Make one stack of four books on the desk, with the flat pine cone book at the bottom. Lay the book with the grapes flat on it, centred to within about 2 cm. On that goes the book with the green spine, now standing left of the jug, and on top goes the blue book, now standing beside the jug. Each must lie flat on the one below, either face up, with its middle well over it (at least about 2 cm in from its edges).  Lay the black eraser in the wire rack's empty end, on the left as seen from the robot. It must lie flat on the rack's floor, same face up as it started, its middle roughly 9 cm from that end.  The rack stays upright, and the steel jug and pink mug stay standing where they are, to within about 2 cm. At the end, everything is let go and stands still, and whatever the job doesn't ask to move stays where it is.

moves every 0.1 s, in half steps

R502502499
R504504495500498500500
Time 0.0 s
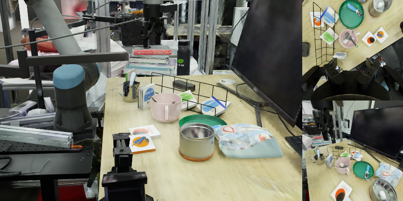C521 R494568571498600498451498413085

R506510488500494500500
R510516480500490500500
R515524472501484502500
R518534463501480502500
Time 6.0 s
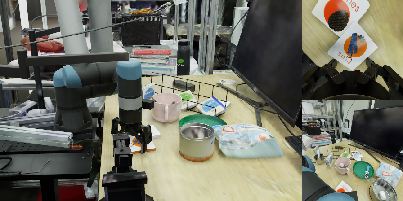C521 R477641501500600500588500452085

R514502544500494500500
R514500544
R514498544
R513496542500494500500
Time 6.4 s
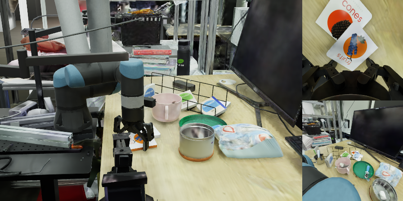C521 R478641507500600500588500453085

R513492542
R512486541
R512482541500494500500
R510480542
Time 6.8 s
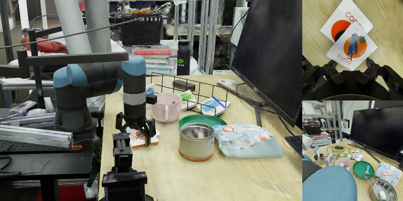C521 R480640511500600500589500455085

R510482542
R509486543
R510490545
R510494545
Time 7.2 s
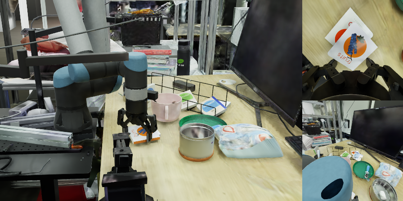C521 R481638516500600500590500456085

R510496545
R511498546
R511498546
R510498545
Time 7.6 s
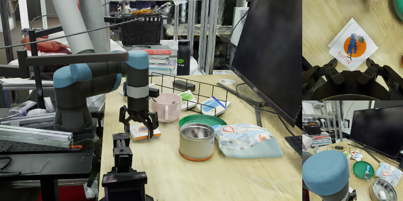C521 R482638522500600500590500456085

R509498543
R504478526
R497458510
R493422517500500500464
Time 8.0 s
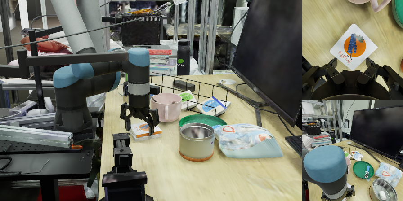C521 R483637525500600500590500456085

R492392530500498500464
R491380566499498498464
R489376599
R488380624499500498475
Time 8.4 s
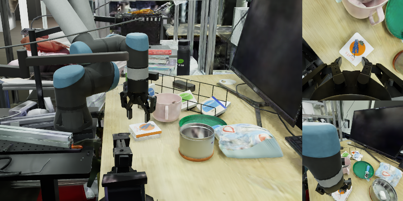C521 R481624532500600500590501457054

R486384638499500498489
R488412610
R489424599
R491432590
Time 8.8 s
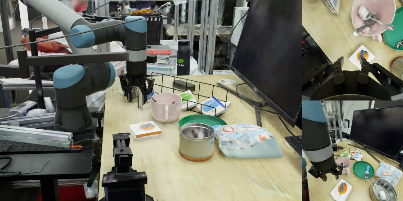C521 R480612546500600500590500457049

R493448566
R497462547
R499476526
R500486514
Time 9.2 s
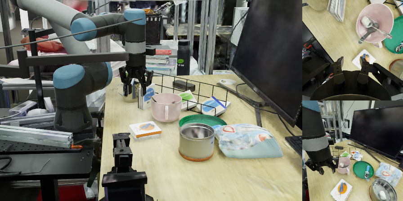C521 R479608553500600500590500456049

R502490506
R502492503
R503494500
R502496499
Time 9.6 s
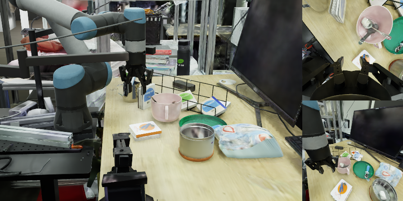C521 R479607554500600500590500457049

hold
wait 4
R502500503
R508498511
R516494526
